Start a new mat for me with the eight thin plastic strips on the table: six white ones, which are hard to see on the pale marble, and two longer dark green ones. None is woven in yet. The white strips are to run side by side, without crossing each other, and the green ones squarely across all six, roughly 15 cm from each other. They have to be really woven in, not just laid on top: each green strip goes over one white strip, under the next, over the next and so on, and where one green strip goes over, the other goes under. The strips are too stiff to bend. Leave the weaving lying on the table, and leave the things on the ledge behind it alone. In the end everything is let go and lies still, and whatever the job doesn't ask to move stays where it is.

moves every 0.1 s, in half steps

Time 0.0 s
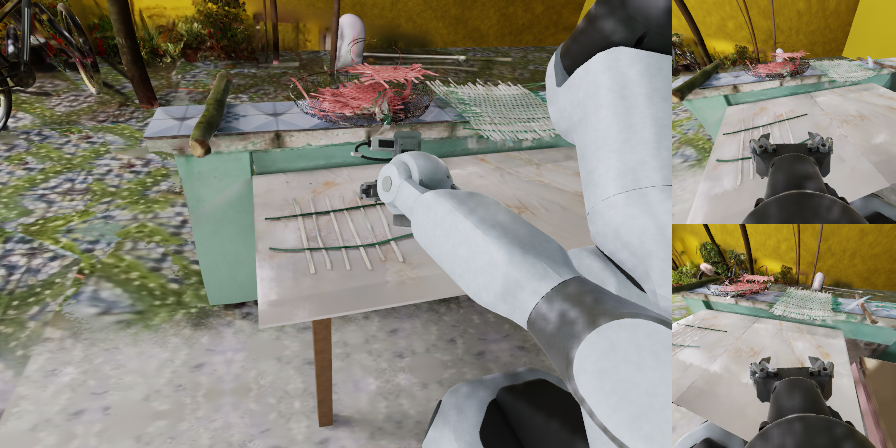C537 R688621464461559571588500548090e716576321 L530617431504558582600500495090e558567284

L497506501496514505460
L495514502491528507460
L479530505487538512460
L472540507486544514468e360460539
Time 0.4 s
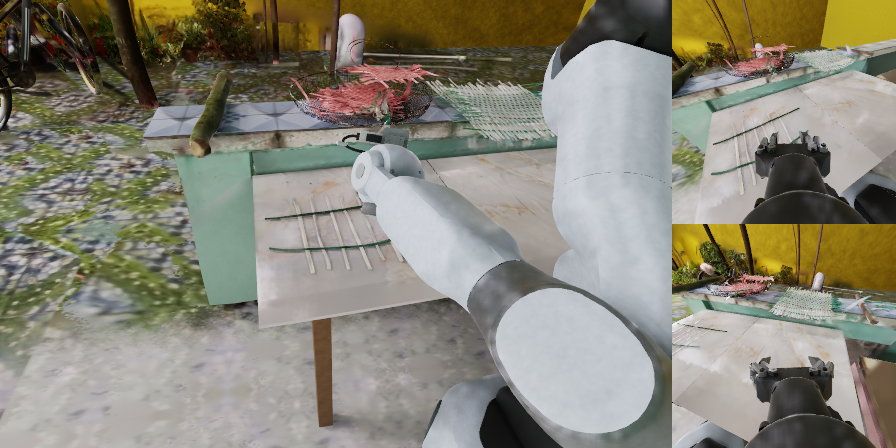C537 R688621464461559571588500548090e716576321 L530621432519563575596505472044e542564288

L460556511484550515480e346454561
L455570511481552517490
L450578516481554518500
L450582516479558516500
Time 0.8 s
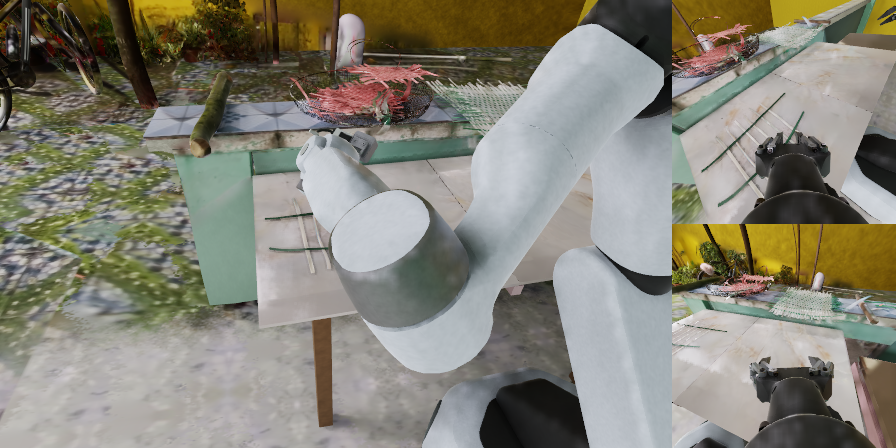C537 R688621464461559571588500548090e716576321 L523635434538574555576510435029e512554306

L448582515479558518500
L446584514479556518500
L466566511483546513500
L462544499487530512500
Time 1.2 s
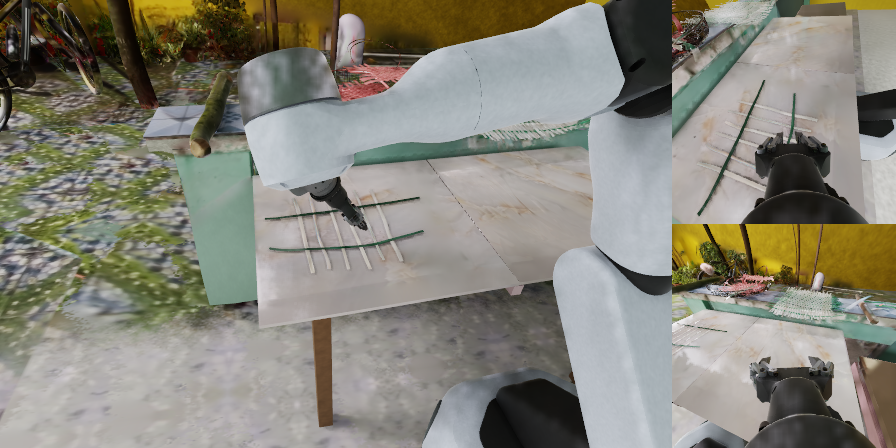C537 R688621464461559571588500548090e716576321 L516648438546584531546507412029e491540336

L459542489486532514500e506580530
L475528504490524509500e519614507
L489518530496524505500
L481524518492536510500
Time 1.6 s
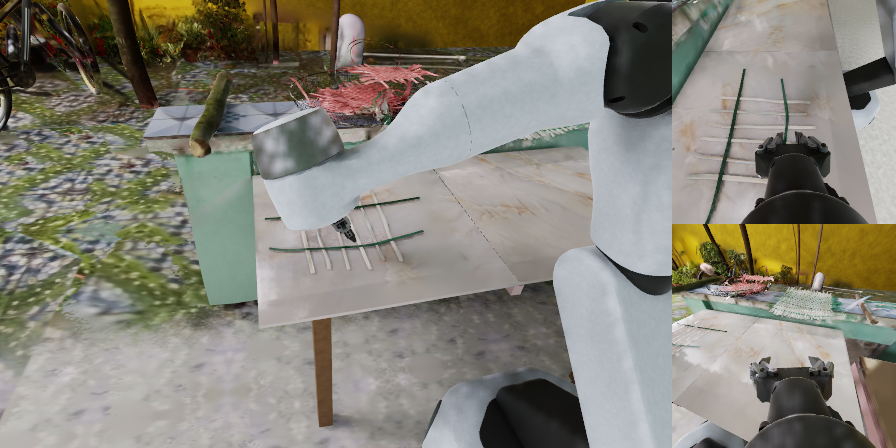C537 R688621464461559571588500548090e716576321 L511655436543589512524502403029e493554342

L489522519494528506500
L492512516496520505500
L494506506497510503500e497504525
L501502504e496492511
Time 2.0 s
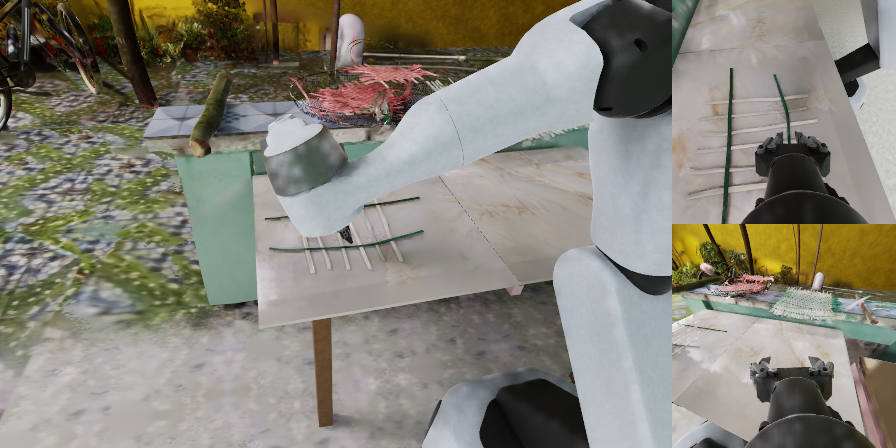C537 R688621464461559571588500548090e716576321 L510657438542591504512499401029e494562349

hold
hold
hold
hold
L500506500
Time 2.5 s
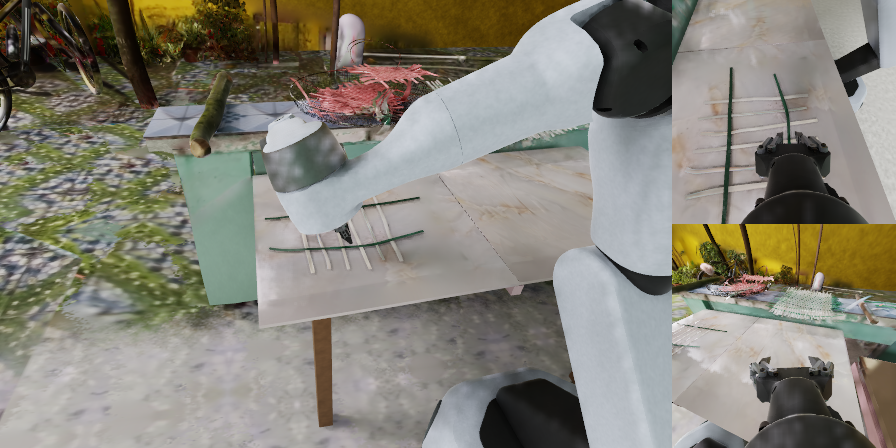C537 R688621464461559571588500548090e716576321 L510658438542591504512499401029e494561349

L502510501
L504512499
L506514500e494490504
L504514499e494486504
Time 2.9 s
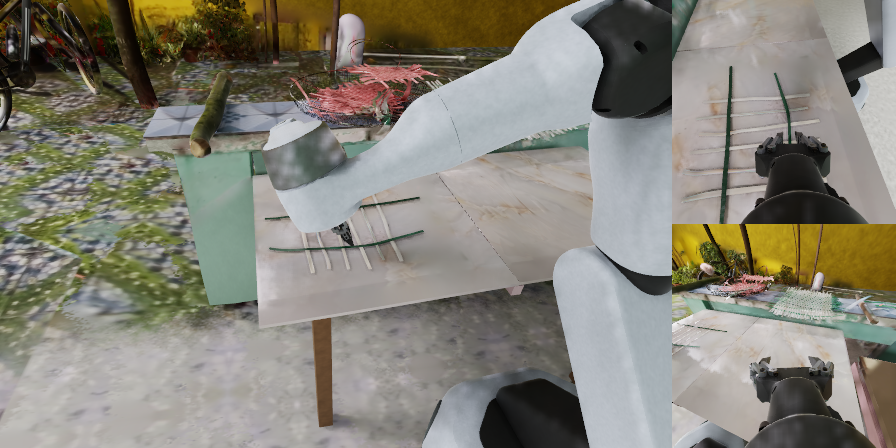C537 R688621464461559571588500548090e716576321 L510660438542591504512499401029e493561350

L502512494
L503512497
L503514499
L504516499
